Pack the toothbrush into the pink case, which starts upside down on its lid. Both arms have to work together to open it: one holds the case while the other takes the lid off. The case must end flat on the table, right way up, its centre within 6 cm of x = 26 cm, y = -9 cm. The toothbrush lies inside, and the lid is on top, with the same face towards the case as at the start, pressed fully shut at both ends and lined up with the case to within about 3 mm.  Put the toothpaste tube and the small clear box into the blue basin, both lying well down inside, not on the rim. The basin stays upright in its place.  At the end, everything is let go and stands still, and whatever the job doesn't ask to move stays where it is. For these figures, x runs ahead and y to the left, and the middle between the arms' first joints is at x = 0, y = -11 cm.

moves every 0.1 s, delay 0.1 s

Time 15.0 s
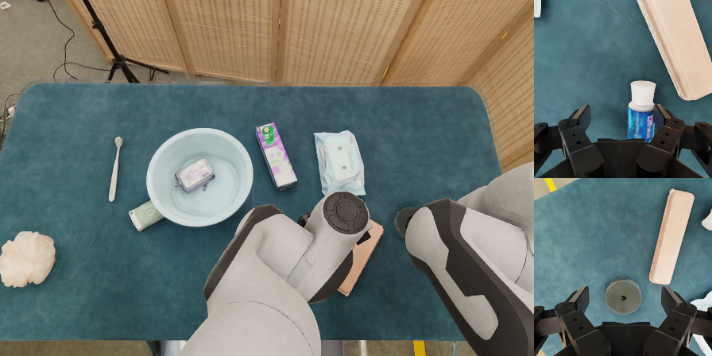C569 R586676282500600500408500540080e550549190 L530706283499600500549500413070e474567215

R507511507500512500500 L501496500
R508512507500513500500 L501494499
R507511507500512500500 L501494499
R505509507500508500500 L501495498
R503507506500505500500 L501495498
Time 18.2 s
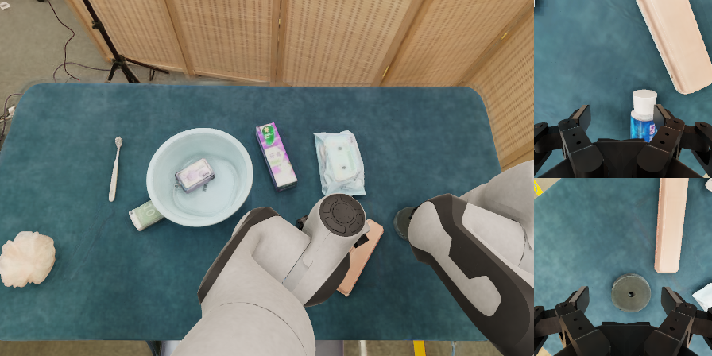C569 R589680285500600500417500555080e553549196 L528706279499600498548499412070e472565214

L479489475
R499501498 L480490478503499499500
R499501498 L483492481503498498500
R499501498 L489494487503498498500
R499501498 L492498491503498498500
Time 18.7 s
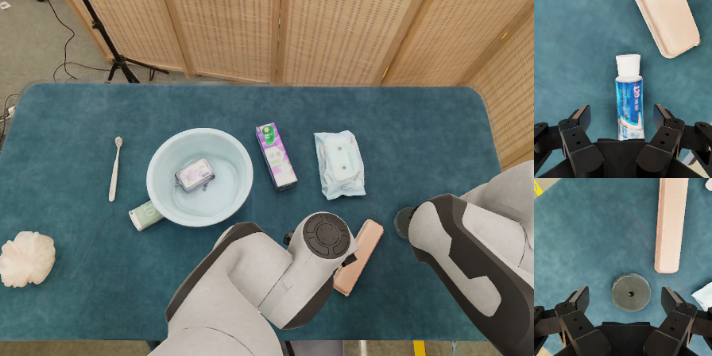C569 R589679285500600500417500555080e553549196 L521703271498600497545499411070e465560211

R499501498 L494502494503497499500
L495505496503497499500
L496506497503497499500
L497507498503497499500
L498506498503497498500
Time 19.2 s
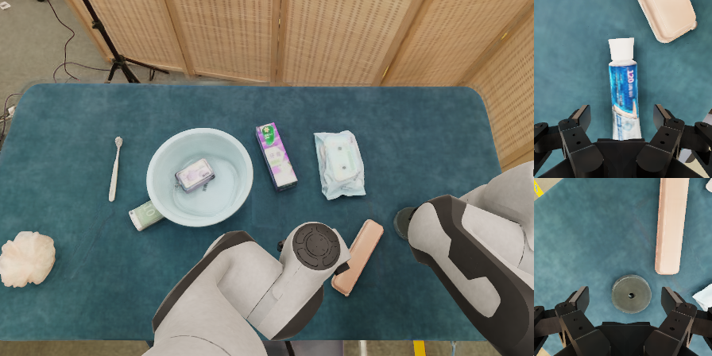C569 R589680285500600500417500555080e553549195 L517704267498600497545498411070e463559209

L499506498503497498500
L501505499503497498500
L503503499503497498500
L504502500503497498500
L505501501503497498500
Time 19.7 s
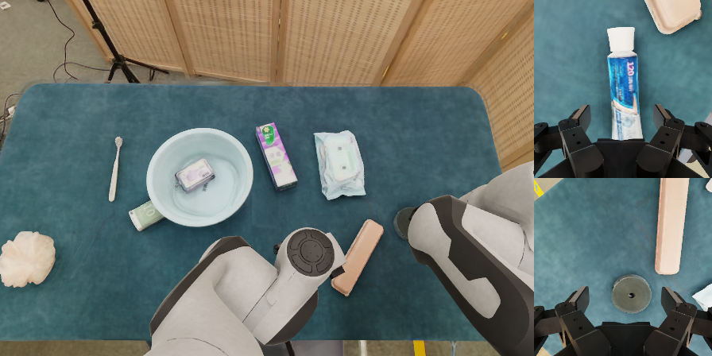C569 R589680285500600500417500555080e553549195 L515705266498600498545499411070e463559209

L505501502502497498500
L505500502502497498500
L504501502502497498500
L503501501501497499500
L502501500
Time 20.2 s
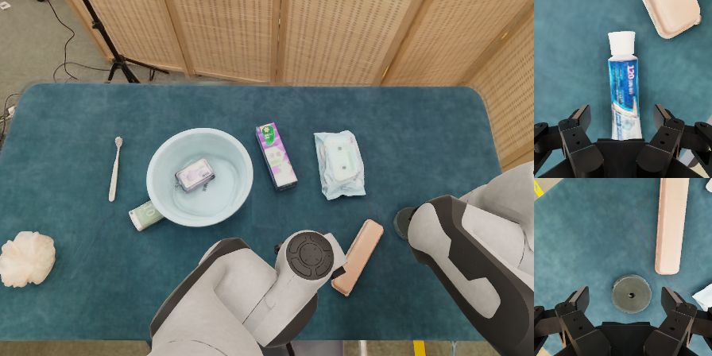C569 R589680285500600500417500555080e553549195 L516705266500600500546500411070e463559209

hold
hold
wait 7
L500507500
L500511500
L501514500500499500500
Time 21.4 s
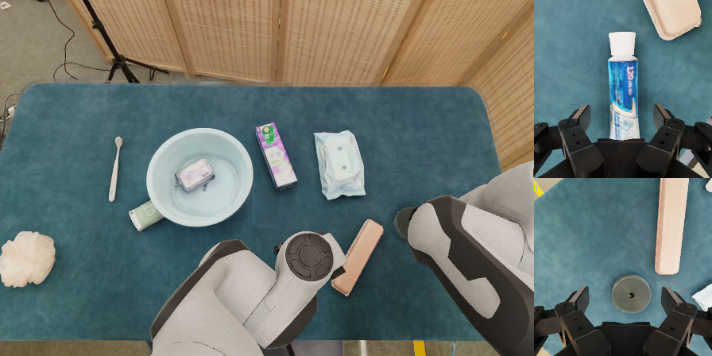C569 R589680285500600500416500555080e553549195 L516706266500600500548500412070e464559209

L502514499
L503513499
L504512499500501500500
L504511500
L504508500
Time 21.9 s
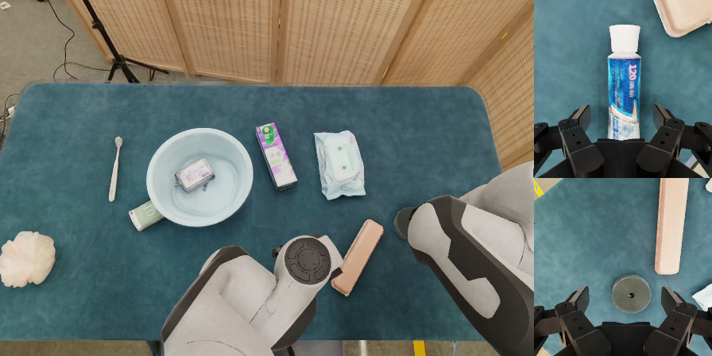C569 R589680285500600500416500555080e553549195 L516710266499600500551500414070e467561209

L504506501
L503504501
L503503501
L503502501
L503502501
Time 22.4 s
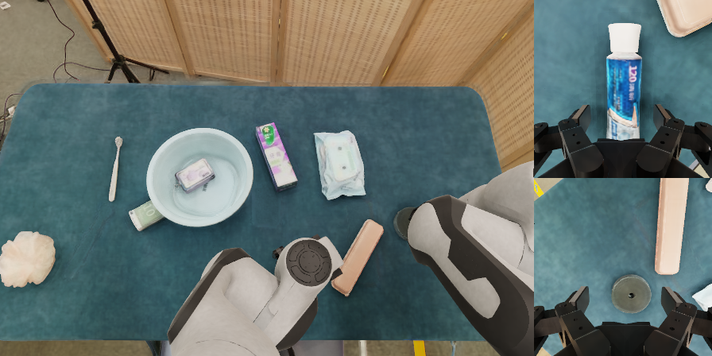C569 R589680285500600500416500555080e553549195 L516712265499600500551501414070e469562210

L503502501499502499460
L503502501499502499460
L502501501500502499460
L501501501500501499460
L501500500500501500460
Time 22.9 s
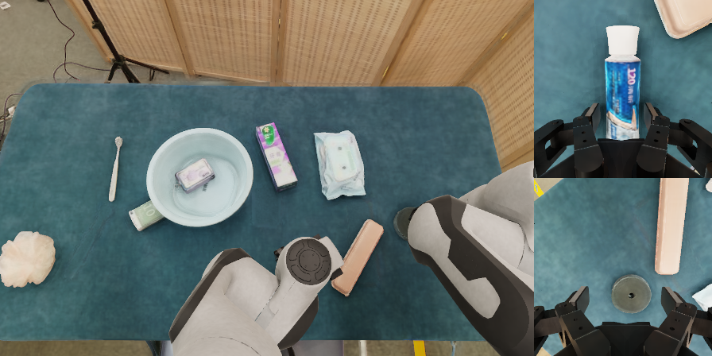C569 R589680285500600500416500555080e553549195 L516712266499600500550500414050e469562210

L500500500500500500460
L500500500500500500464
L500500500500500500465
L500485500500500500465
L500470499
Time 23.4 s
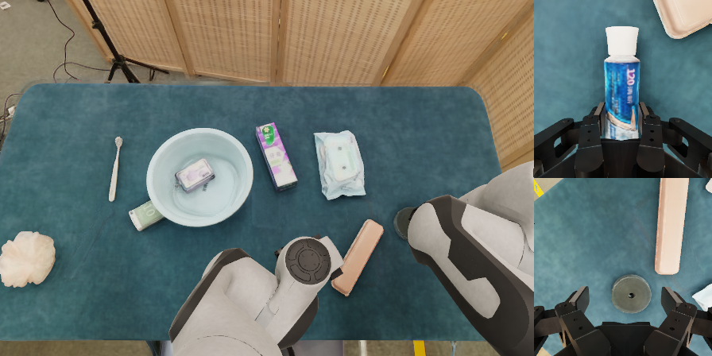C569 R589680285500600500416500555080e553549195 L517713266500600500550500413035e468562210

L500455499
L498458497
L497451494
L494449493498498501490
L491445492498497502490
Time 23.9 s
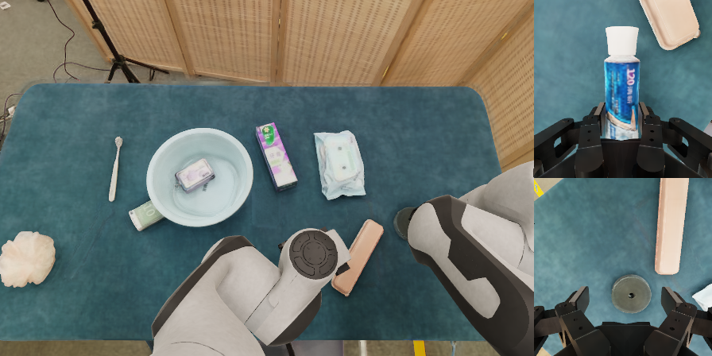C569 R589680285500600500416500555080e553549195 L518702268501600502548501412035e462558208

L491456491498497501490
L483461501498497502490
L474467510497497503490
L468471517497496505490
R492504499 L464477525497496505490
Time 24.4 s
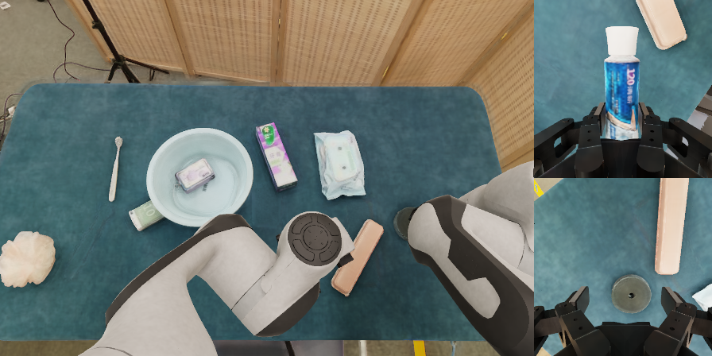C569 R589680285500600500416500555080e553549195 L516689271500600500548500412035e450553207

R483508498 L462483530497497506490
R475512497 L460488532497498506490
R478510497 L469492523497499505490
R477511497 L469494524497500506490
R476512497 L469496527497500506490
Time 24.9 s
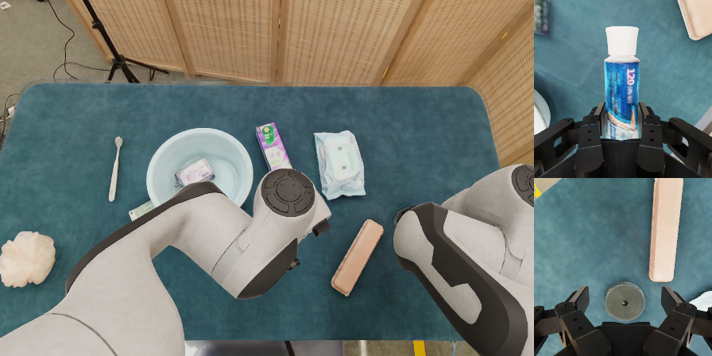C569 R584682284500600499416500555080e552549195 L505685282497600497552499414035e447553209

R473513497 L465497532497499507490
R478510498 L472497526498499506490
R477511498 L471497527497499506490
R476512498 L470497528497499506490
R473514498 L466497532496499507490
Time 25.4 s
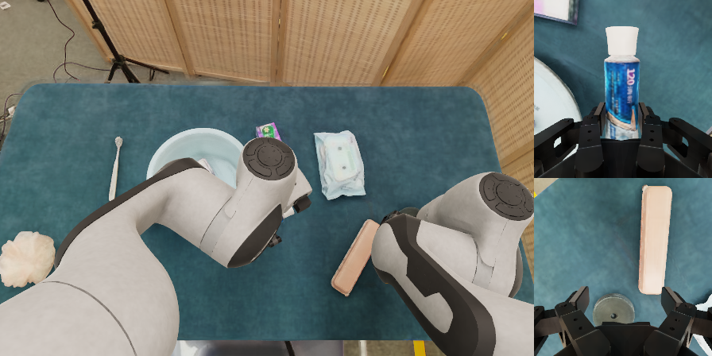C569 R576686283500600500416500555080e551549196 L495684292493600496552500415035e449554212

R478512498 L473497525496498505490
R477513498e493501509 L472497526496498505490
R476515498e494501510 L471497527496498505490
R475517498 L467496532496498506490
R482514498 L473496525496498505490
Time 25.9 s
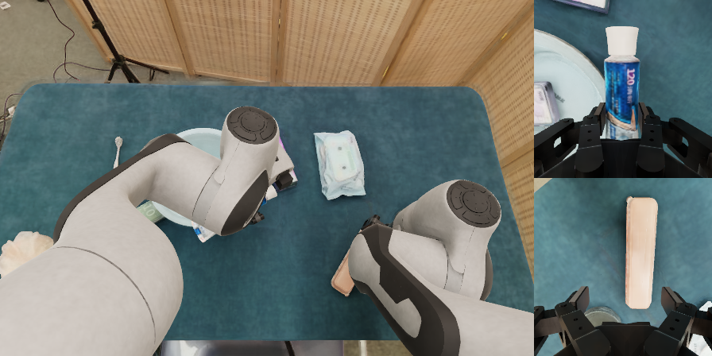C569 R568690282500600500416500555080e550550197 L487684301489599494553501415035e452556215

R486516499 L472496527496498505490
R488519499 L471496528496498506490
R487522500 L468495532496498506490
R490519500 L474495525496498505490
R494521500 L472498527496498505490
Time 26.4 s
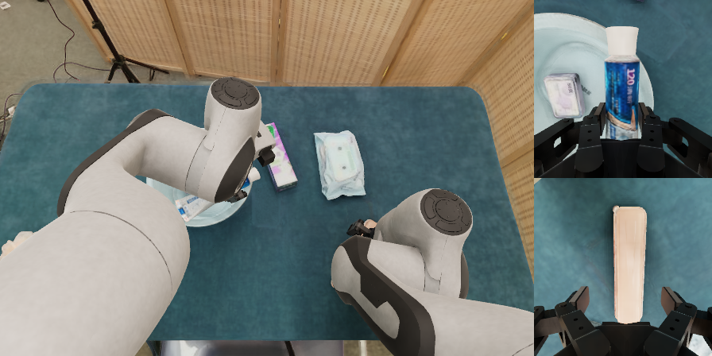C569 R561695281500600501417500555080e550550200 L477684312485598491553501416035e456559221

R497522501 L471500528496498506490
R499525501 L467501532496498506490
R499529501 L472515525496498505490
R499532502 L478526517497498504490
R499530502 L486531508497499504490
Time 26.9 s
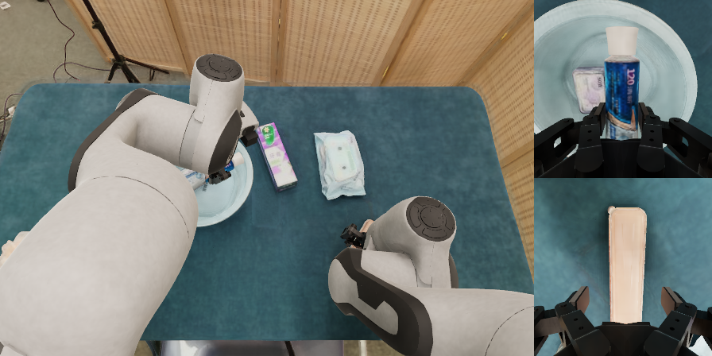C569 R559703280500600501416500555080e554552209 L466687324481597488555501416035e461565229

R499523503 L493532503498499503490
R498515504 L497528503
R499507505e493504512 L498522503
R501503507e493503508 L497515503
R501501508 L496510503
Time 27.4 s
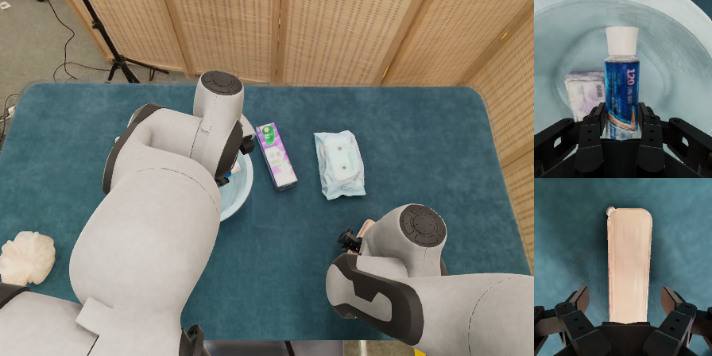C569 R559709279500600500417500555080e556554216 L464700324478597486555500416035e466572234

R500501507 L497505503
R502502506 L497504503
R503502503 L498504502
R502502501 L498502502
L498502502
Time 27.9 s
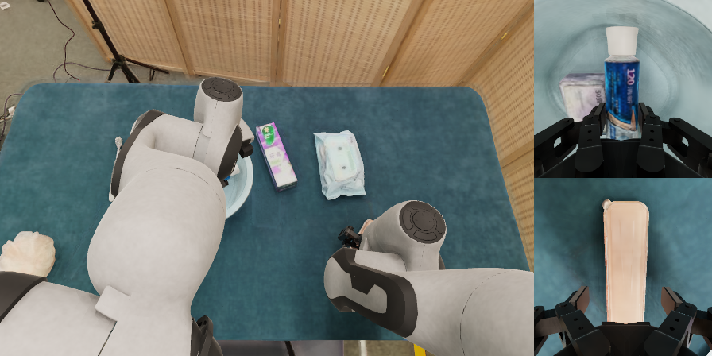C569 R559710281500600501417500555080e554554217 L463704324478597486555500416035e467574236

L498502502
R498500499e492500499 L498501501
Re491500499 L498501501
R498499499 L498499501
R498499499 L498499501
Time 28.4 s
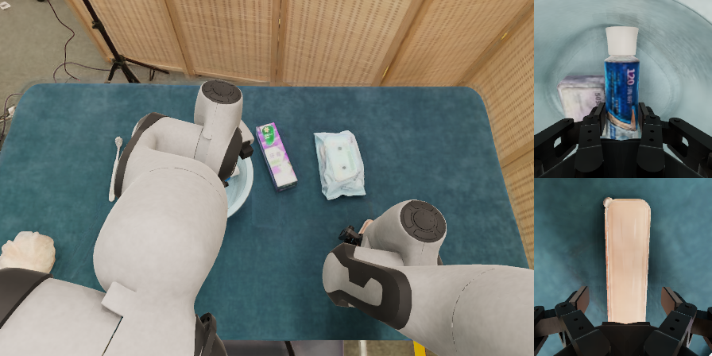C569 R559710281500600500417500555080e553555218 L463705324478597486555500416035e468575237

L499498501
R502499498 L499498501
R502499498 L499498501
L499498501
L499498501
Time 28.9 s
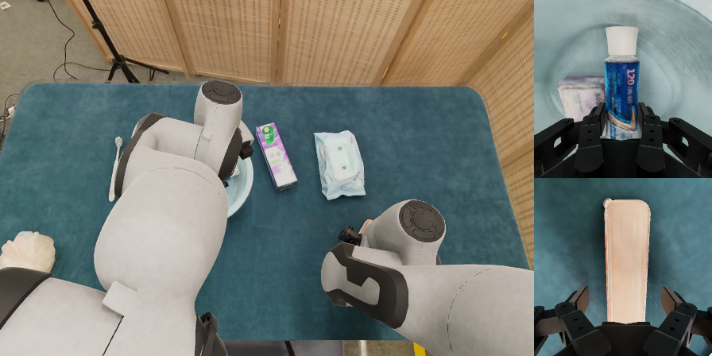C569 R559710281500600500417500555080e552555218 L463705324478597486555500416035e468575237

L499498501
L499498501
L499498501
L499498501
L499498501
L499498501
L499498500
L499498500
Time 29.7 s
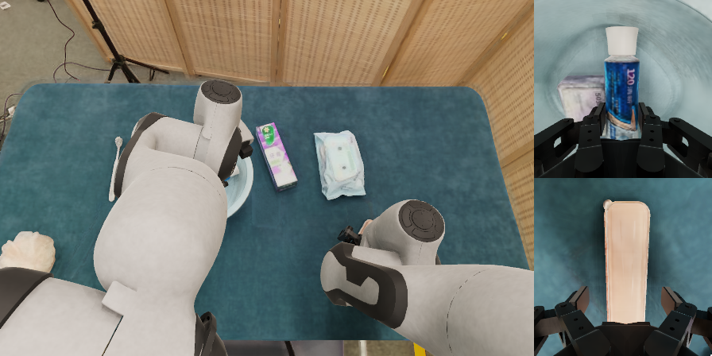C569 R559710281500600500416500555080e552555217 L463705325478597486555500417035e468575237

hold
hold
hold
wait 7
R500504500 L500500500500500500519
R499506500 L500500501500500500519
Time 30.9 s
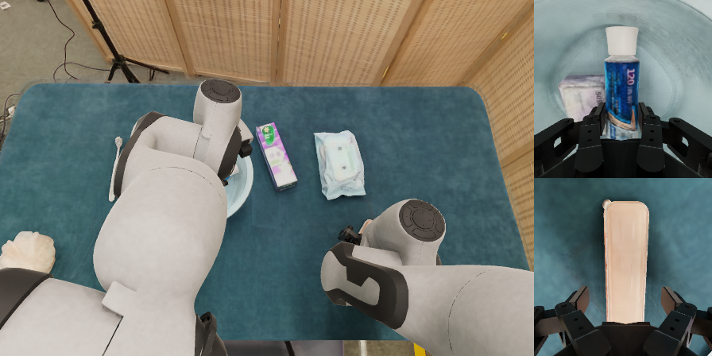C569 R559710281500600500417500555080e552554217 L463705325478597486556501417035e468575237

R499507500 L500500501500500500519
R499508500 L500500501500500500513
R499508500 L500485501499500500505
R499508500e490504510 L500473501
R498508501e488504510 L500464500
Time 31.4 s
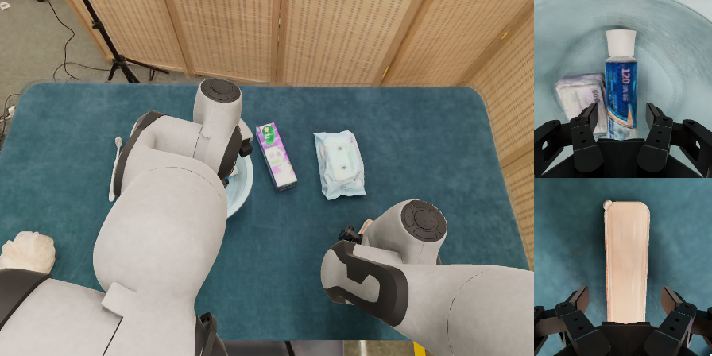C569 R559710281499600500417499555080e552554217 L463705325478597487556501417054e468575237

R498507501 L500469498
R499506502 L499472496
R502504504 L497477495
R504502505 L496480494
R504501505 L496482495
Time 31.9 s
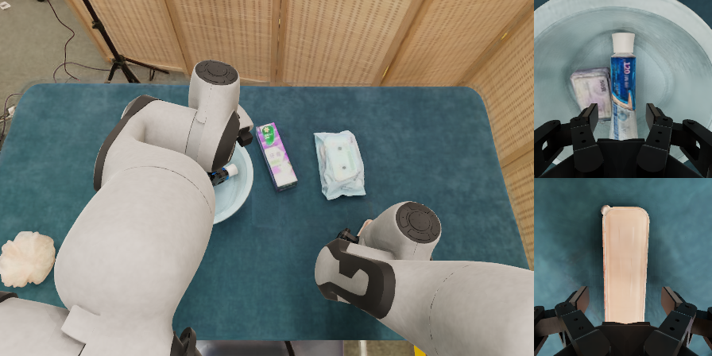C569 R558712279499600499416500555080e549555219 L464694327480597487556501417054e465570233

R502500503 L497484495
Re492501500 L497486495
Re491500500 L496487496
R498500500 L496487496
R498500500 L496487496
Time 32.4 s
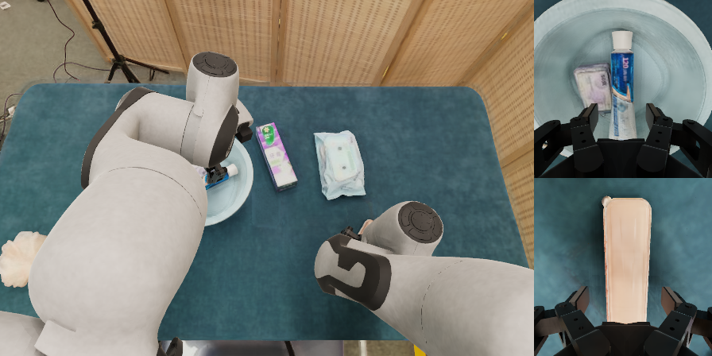C569 R559712281500600500417500555080e548556220 L464689326480597487556500417054e463568231

L496489496
R501500499500501500460 L497492497
R501500499500501500460 L496495497
R500500499500500500460 L496497497
R499500499499500500460 L496497497499501503500
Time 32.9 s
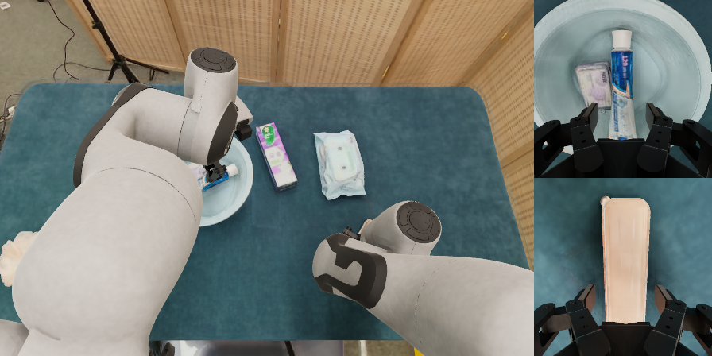C569 R559712281500600500417500555061e547556220 L464686326480597487556500417054e462567230

R499500499499500500460 L496497497499501503500
R499500499499500500460 L497498498
R499500499499500500460 L499498498
R499500499499500500460
hold
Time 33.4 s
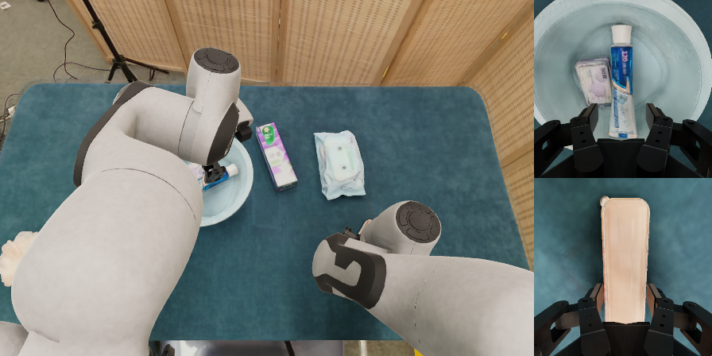C569 R559712281500600500417500555048e547556220 L463686325478597486555501417054e462567230

hold
hold
hold
hold
R499485499 L501497498499498497526
R499471499 L503493496497496495526
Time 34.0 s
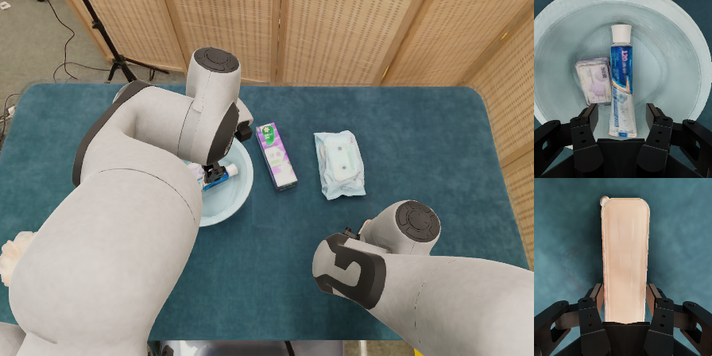C569 R559712281501600500416501555048e547556219 L463686325478596486555501417055e462567230

R498456499 L504490495497495492523
R495460500502502503490 L505492497497495492515
R488455501505502509490 L506491496497494490507
R484452501507502513490 L507490495496494489500
R482455499507501513490 L508491495496494489500
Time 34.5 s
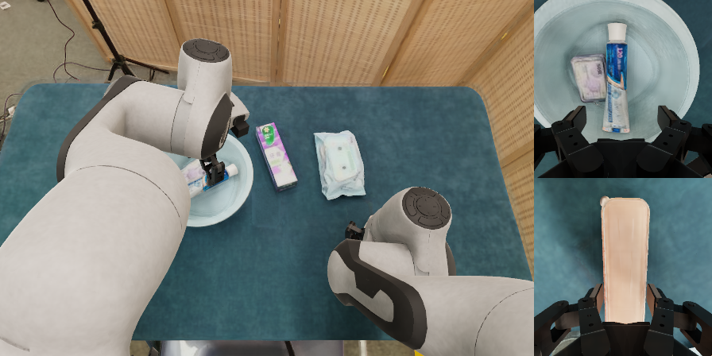C569 R560702282501600498416501554048e554552209 L463682324483597482560496420080e460565229

R476458499510499518490 L509488494496494487500
R472463499511497522490e525496448 L511486493495493486500
R470468499513497526490e525498456 L512484491495492484500
R469471499513496527490 L512482491495492483500
R470473501514496526490 L512482491495492483500
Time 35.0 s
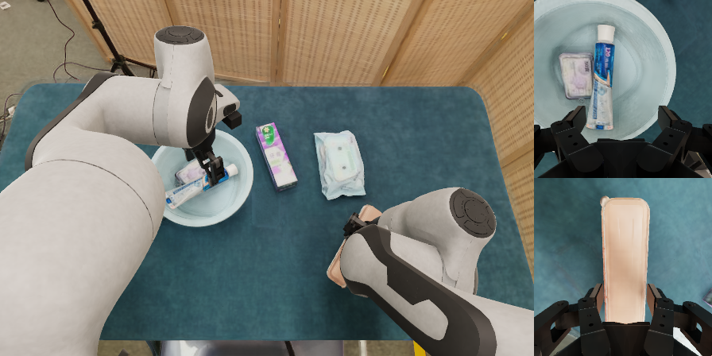C569 R552690285479597508418478554048e563550196 L465677320497597476567484427080e455563228

R469473501514496526490 L512482491495493482500
R467473502514496527490 L513482491495493482500
R467473502514496527490 L513482491495493482500
R467472503515496527490 L513482491495493482500
R467472504515497527490 L513482492495492482500
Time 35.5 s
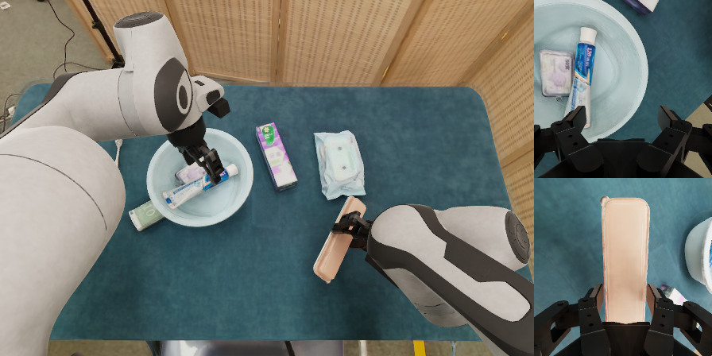C569 R542682286451585518427448546048e572551190 L468670317516594470571468438080e450560227

R468471506515497527490e538512487 L513482492496492482500
R468471506515498528490e536513492 L512482492496492483500
R470471508515498527490 L512482491496492483500
R472471510515498527490 L512482490496492483500
R472471511515498526490 L512482490496491482500
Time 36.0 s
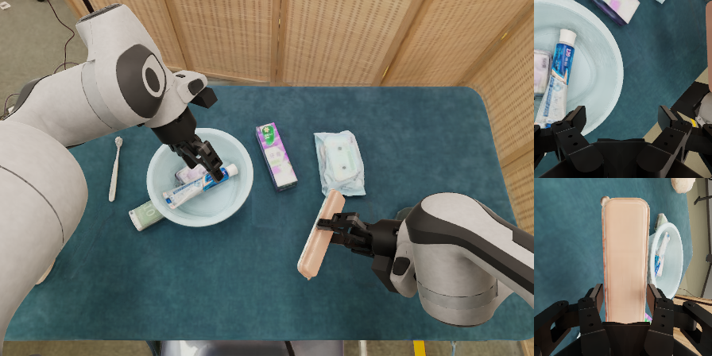C569 R531675288426562526447422534048e583555189 L471663314534588466571452449080e445558226

R472471511514499526490 L512482490496491482500
R473472511514499526490 L512482490496490483500
R473472511514500526490 L511481490497490483500
R473472511514500526490 L511481490497490483500
R473472511514500527490e545531520 L511480490496489483500
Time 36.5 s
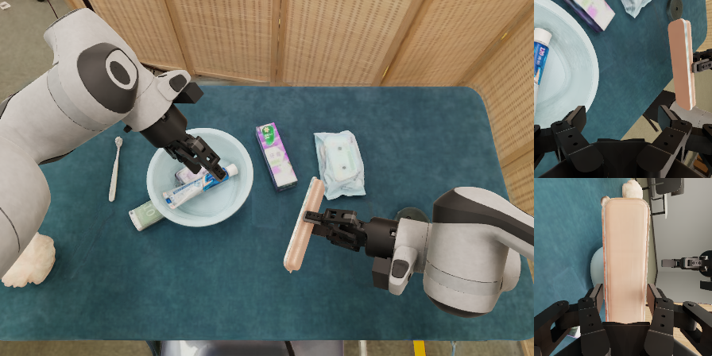C569 R522667290410533529472406520048e593560194 L474657310552578465567437460080e441556224

R473472511513500527490e550538522 L510479490496489483500
R473472512513500528490 L510479491495488484500
R473472512513501528490 L509479491495488484500
R473472512513501529490 L509478491495488484500
R473472513512501529490 L510479491496488484500
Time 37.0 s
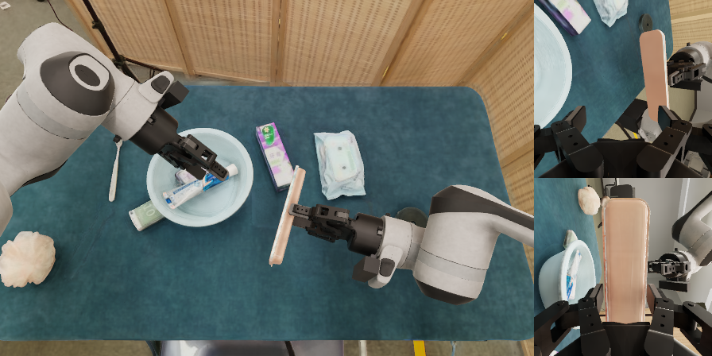C569 R513660292404504527498400507048e604568202 L477650307566567466560426470080e436555221

R474472513512502529490 L510479491496488484500
R474472514512502530490 L513480490495487484500
R474473514512501530490 L516481490495487483500
R482480512508502523490 L524488489496489485500
R490487510505502515490 L528495489497490488500
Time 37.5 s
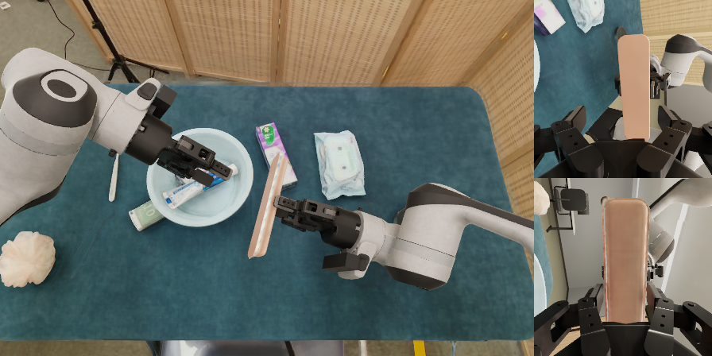C569 R503651295408469522531405494048e618588214 L482643302581551471549414484080e432553216

R497492507503503509490 L530500490498492491500
R501493505503503506490 L523502495500493494500
R502494503503503504490 L520504499501494497500
R501495502503502503490 L517505502502495498500
R500495501502502503490 L516506503502495498500
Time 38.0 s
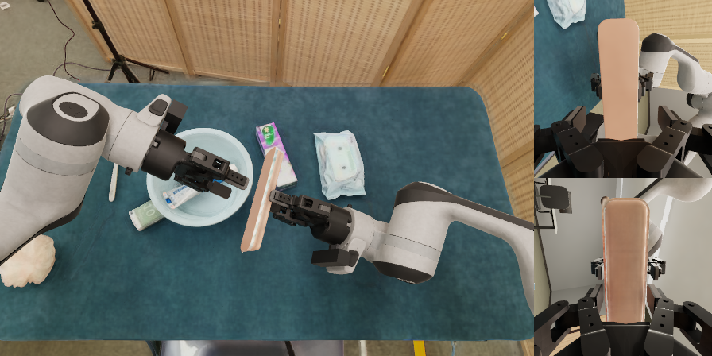C569 R501649296411460522539408491048e621597218 L490643298586543472541410489080e430552214

R500496501 L515506504502495499500
R501498500 L513507504502495499500
L512507505503495499500
L512507505503495499500
L512507505503495499500
